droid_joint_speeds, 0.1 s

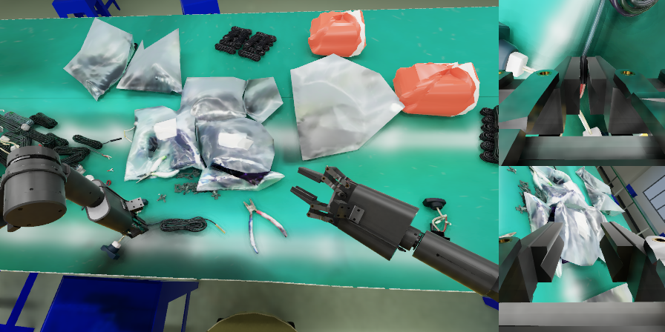R joints -10 50 -11 -111 1 24 36, 514 -108 196, 62 72 -31, 68 -29 68, 33. L joints -135 -70 150 -95 -49 102 -5, 449 315 26, -1 0 -100, -81 -59 1, 6. Camera 297 -23 635, 50 6 -86, 4 -100 -4

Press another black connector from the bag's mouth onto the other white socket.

[0.00, 0.00, 0.00, 0.00, 0.00, 0.00, 0.00, 0.55, 0.03, 0.00, 0.04, -0.05, 0.03, 0.03, -0.04, 0.69]
